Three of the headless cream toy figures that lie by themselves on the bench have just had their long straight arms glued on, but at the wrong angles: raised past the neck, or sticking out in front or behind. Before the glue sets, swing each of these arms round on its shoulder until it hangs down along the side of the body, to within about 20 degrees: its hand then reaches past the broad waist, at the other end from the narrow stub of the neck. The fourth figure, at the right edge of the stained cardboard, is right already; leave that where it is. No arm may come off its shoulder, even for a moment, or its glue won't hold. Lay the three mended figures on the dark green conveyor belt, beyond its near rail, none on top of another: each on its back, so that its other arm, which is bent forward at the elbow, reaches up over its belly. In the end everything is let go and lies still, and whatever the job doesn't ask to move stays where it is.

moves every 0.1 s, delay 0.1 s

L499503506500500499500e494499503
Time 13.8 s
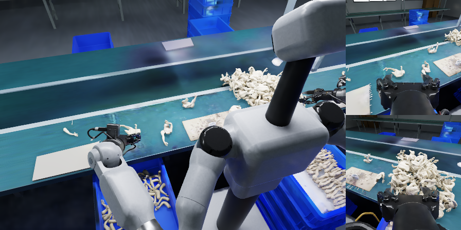C545 R664692479450559564578499562088e700662341 L450689416506556583600502492088e496655280

L497511521501501496500e478495510
L495523539500501493500e458490521
L493539550498500491500e444486532
L495552553495499490500e439484542
L495563548492497491500e441483549
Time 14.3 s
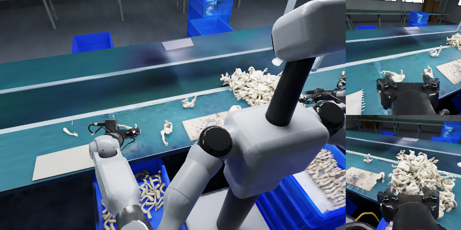C545 R664692479450559564578499562088e700662341 L447699433511555583599492492088e480652289

L495565540490497494500e449483550
L496558526490497496500e461486544
L496538514493498498500e477491529
L498518504496499500500e491496512
L498505500
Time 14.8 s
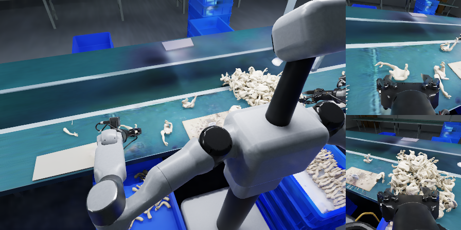C545 R664692479450559564578499562088e700662341 L445723448512565575599483498088e460645308

hold
hold
hold
R500500500500500500460 L502507506501501500460
R500500500500500500460 L504513513502501501460
R500500500500500500460e504479497 L504518516501501501460
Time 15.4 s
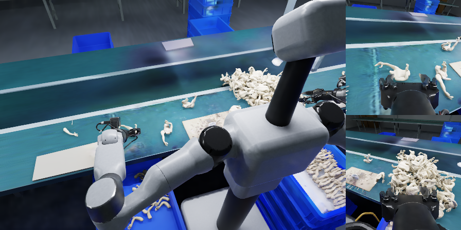C545 R664692479450559564578499562069e700662341 L445725450512564576599484498068e459645311

R500500500500500500460e505472496 L504517516501501500474
R501502499499500499460 L502514514501500500485
R500500500500500500465 L500509507500500500494
R499498501501500500481e504476498 L500507506
Re504469498 L500506508
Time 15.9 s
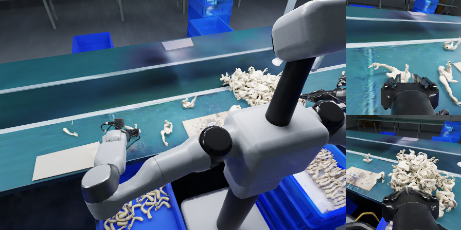C545 R664691479450559564578498562002e701656340 L447732456512563577599485497033e454642319

R500502499 L501507508
L500506506
Re503478500 L499506505
Re503474501 L499505504
L500504503
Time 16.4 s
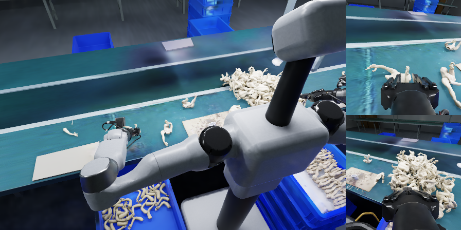C545 R664691479451559564578498562000e702648339 L448734459513563577599485497033e451641324

L500504503
L500504504
Re502480502 L499503503
Re502482502 L499502501
R501502499
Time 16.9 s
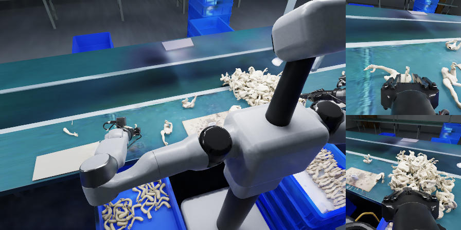C545 R664691479451559564578498562000e703643339 L448736461513563577599485496033e450640327

hold
hold
hold
hold
hold
hold
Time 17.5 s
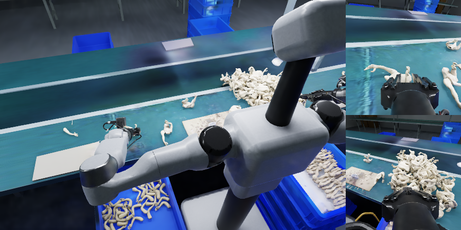C545 R664692479451559564578498562000e703641340 L448736461512563577599485497033e450640327

hold
hold
R485500503502496501500 L500500500500500500468
R470500507504492501500 L500500500500500500468
R462502507505490502500 L500500500500500500479
R476501504503494501500 L500500500500500500492
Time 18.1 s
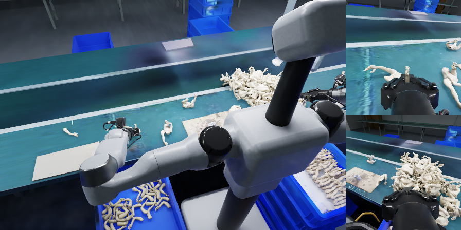C545 R657691481446556563574496567000e705642343 L448736461512563577599485497009e450640327

R477502504502495501500 L500500500500500500492
R470502506504493501500 L500500500500500500493
R461502506505490502500
R476502503503494501500
R477501504503494501500
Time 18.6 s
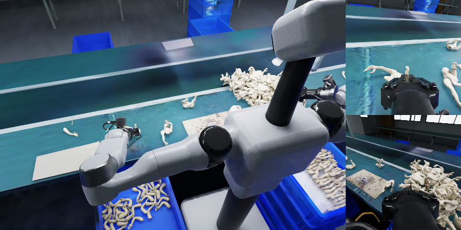C545 R643692484437550559565493575000e709644351 L448736461512563577599485497008e450640327

R469501506504492501500
R462502507505490501500
R477502504503494501500
R477502504503494501500 L500491499
R471501506504493501500 L500481498
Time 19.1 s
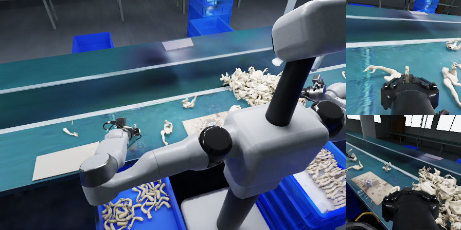C545 R629692487429545554555488582000e713645361 L448736461512563576599485497008e450640326

R464502507505491501500 L500474500
R479502504503495501500 L500480503
R479503505503494501500 L503477504501502500493
R472502507504492501500 L506471503501503499493
R464502508505491501500 L506462507502503499493
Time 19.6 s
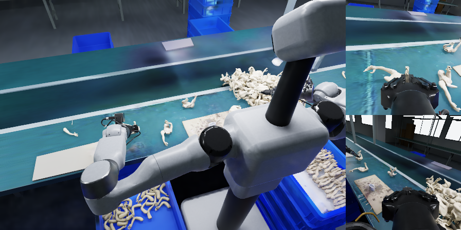C545 R615692489422540548545482588000e716645374 L448727460514564576599484496008e452642322

R479502505503495501500 L504475505
R480503504502495501500 L511482512503505498493
R473503507504493501500 L519486517502510496493
R464502508505490501500 L521484522502511495493
R480503505503494500500 L511489514502506497493
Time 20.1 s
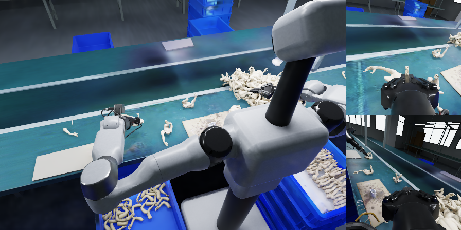C545 R600692492415534540533477591000e717643392 L455717465525561575597479485008e452642323

R481503506503495500500 L512490513502507497493
R472503508504493501500 L519489515502510496493
R465503508505491501500 L524488520502511495493
R481504505503495500500 L513493512501506497493
R481505505502495499500 L514494510501506497493
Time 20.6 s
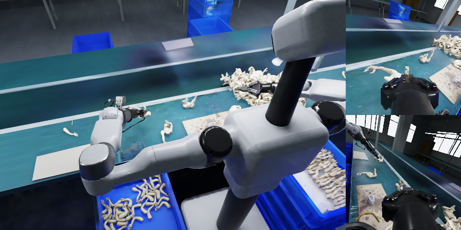C545 R586692495410530531522470593000e714639412 L464711473540556572592473470008e448638334

R473504507504493500500 L521490512501509495493
R465503508505491501500 L526488516501512495493
R481506506503495500500 L514492510501507497493
R481505506503495500500 L514493509501506497493
R473504508504493501500 L521489510502509495493
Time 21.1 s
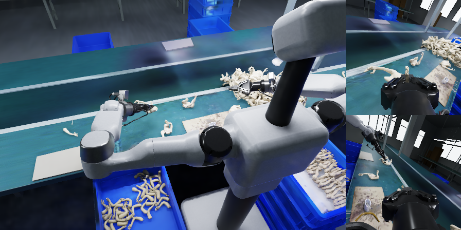C545 R573693498407527523512464592000e707637428 L473708478554552566584467457008e445635345

R465504509505491501500 L527486513502511495493
R481503508503495500500 L515492508501506497493
R481502508503495500500 L515491507502507497493
R473502508505493500500 L522488507502510495493
R465502509506491501500 L527485510502511494493
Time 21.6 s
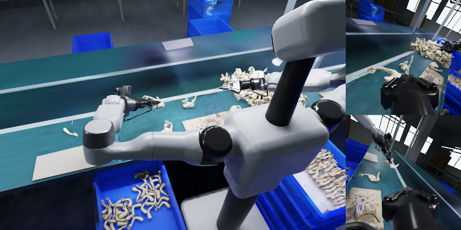C545 R559694501404524512501458591000e697636443 L484703482567545558574462444008e445633355

R481502508503495500500 L515490507501506497493
R481504509503495500500 L514491505501506497493
R472503509505493501500 L521488504502509495493
R464502509506491501500 L528485507502512494493
R481502508503495500500 L516491505501507497493
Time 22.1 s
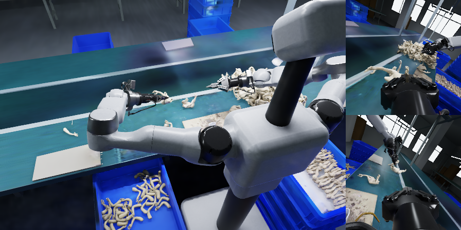C545 R544694503402522501490450586000e684637456 L495697485579538548561458432008e445632366

R481502509503495500500 L514490504502506497493
R473503509505493500500 L520486502502509495493
R467502509505492501500e467515519 L525485503502510495493
R481502509503495501500e480514511 L516490504502507497493
R486503509503497500500 L511492502501505497493
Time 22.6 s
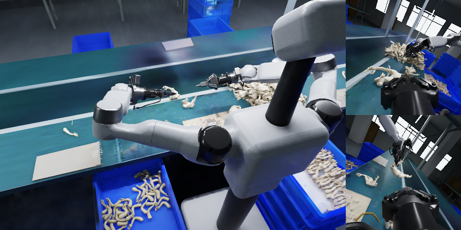C545 R530694506403520490480445581000e670640465 L505692486588531536547456424008e446632376

R485502507503496500500 L511492501501505497493
R483500505503495500500 L512491501501505497493
R488503507502497500500 L510493501501504497493
R491502506502498500500e490510503 L507494501501504498493
R493502504e494510502 L506495500501503498493
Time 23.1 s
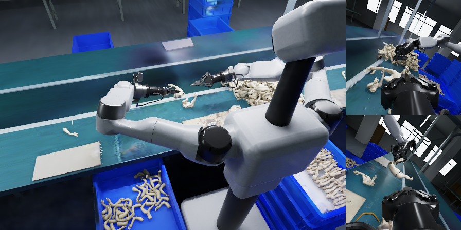C545 R523695508403520484475441577000e661643469 L510689487592526529539455420008e448633382

R495501504501499500500 L505495501
R495501502 L504496500501502499493
R496501502501499500500 L505496500
R496501502 L505496501500502499493
R496501502501498500500 L504496500500502499493
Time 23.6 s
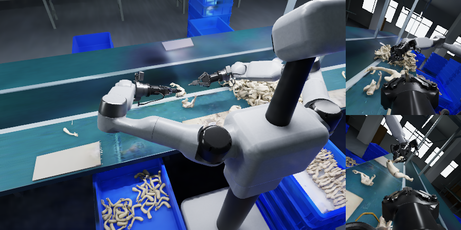C545 R520695509404520483474440575000e658646470 L512688487593524527535455418008e448633384

R497501502 L504496500
R498501503 L502497500
R500501502e501505499 L501497500
Re502505499 L501497500
L501497500
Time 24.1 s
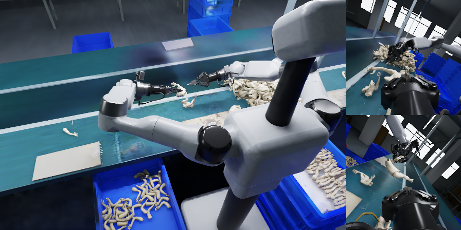C545 R518695509404520481473439574000e656647470 L513687487594524525534455418008e448633385

R502502501 L501498500
R502502501
R502502501
hold
hold
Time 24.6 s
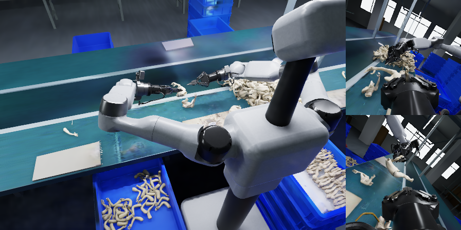C545 R518695510404520481473439574000e655648470 L513687487594524525534455418008e448633385

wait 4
R491503497496500498500
R483507494491501496500
R476505491494500498500
R475504492
R474503495
R474503495
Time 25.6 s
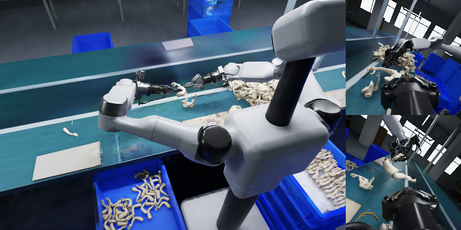C545 R509698507404522480471446579000e650648472 L513687487594524525534455418008e448633385

R480492497
R486482499
R492473498
R495471493
R500473489
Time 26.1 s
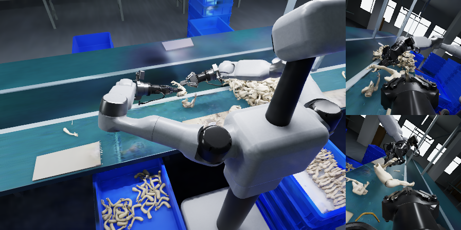C545 R502693506404523481472446579000e646647473 L513687487594524525534455418008e448633385

R504474487
R507477482
R508479480
R511485477
R513490476
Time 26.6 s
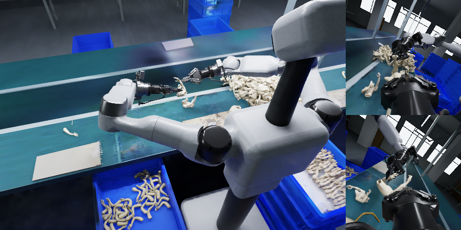C545 R506683500404522481472446579000e654641471 L513687487594524525534455418008e448633385

R514496477
R514501478
R514505480
R514507483
R511509487
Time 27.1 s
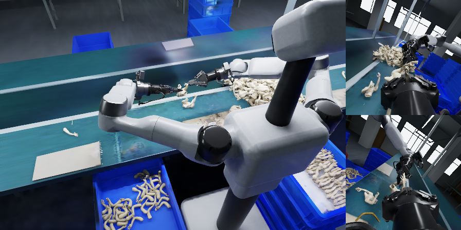C545 R514682491404522481472445579000e664640468 L513687487594524525534455418008e448633385

R509510489
R506509491
R505507493
R511496498
R517486502
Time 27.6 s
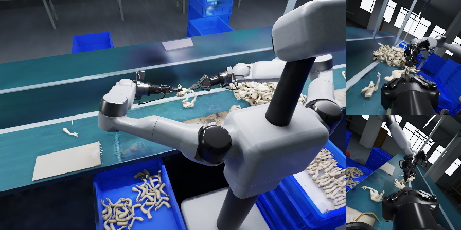C545 R518686488404522481471446579000e668640466 L513687487594524525534455418008e448633385

R518478505
R516476503
R513473502
R511472502
R508470500
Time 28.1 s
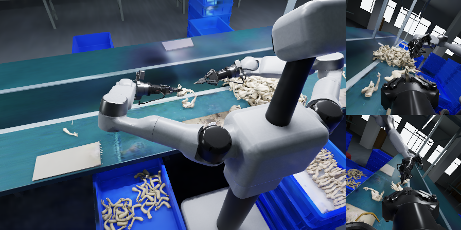C545 R527677491404522481471446579000e675637462 L513687487594524525534455418008e448633385

R507470500
R503481499
R500492498
R499499497
R499499498
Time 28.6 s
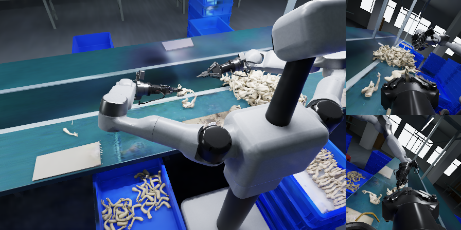C545 R529668491404522481472446579000e678633460 L513687487594524525534455418008e449633385

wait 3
L499502503e501501502
L497508513500497502493e502502506
L493516526499492505493e503502509
L489524538499488507493e504502513
L485530547498486509493e507503518
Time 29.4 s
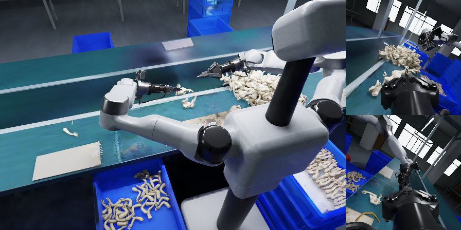C545 R529668491404522481472446579000e678633460 L512691495590528532542456420008e450633388

L480538553498484511493e508505522
L475540557498482512493e510506523
L469542558497481513493e511507524
L465543556497480515493e512507525
L461541554498480515493e513508524
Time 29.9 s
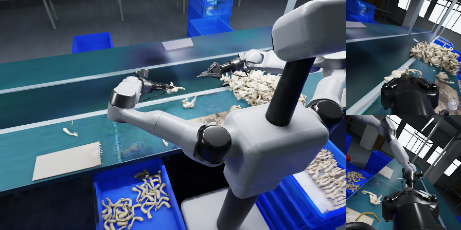C545 R529668491404522481472446579000e678633460 L499710523568547556573466440008e454636399

L460537548499481515493e514508524
L458535542499481515493e514508522
L459530536498482514493e514508520
L462525529498484513493e513509519
L466519524499487512493e512508516
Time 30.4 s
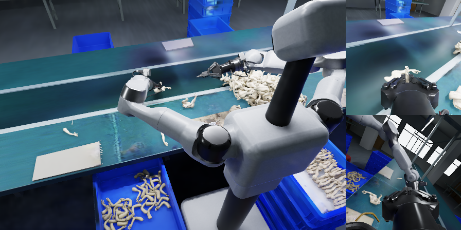C545 R529668491404522481472446579000e678633460 L479726545531562572594487469008e461639410

L473514518500489509493e510506513
L479510512500491507493e508505509
L487507505499495504493e504503505
L494504501e502502502
L496501501
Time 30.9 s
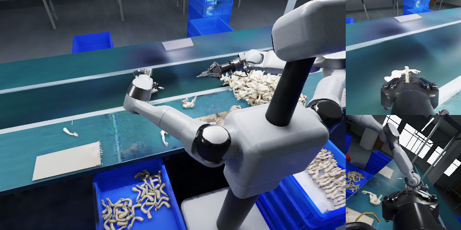C545 R529668491404522481472446579000e678633460 L469732552513566574599499484008e465642415

L497501500
L498501500
hold
L499505500
L499509500
L500510500
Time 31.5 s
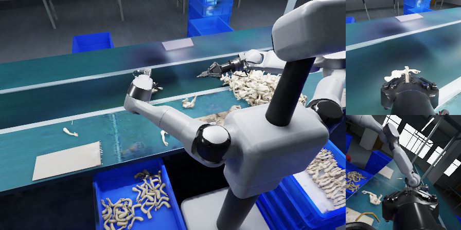C545 R529668491404522481472446579000e678633460 L468733552512566574599499484008e465642415

L500508500
L500506500
L500506500
L500506500
L499506500
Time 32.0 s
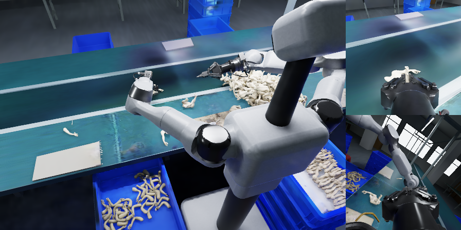C545 R529668491404522481472446579000e678633460 L468736552512566574599499484008e466644416

L499504500e503497504
L499502500e503496504
hold
hold
hold
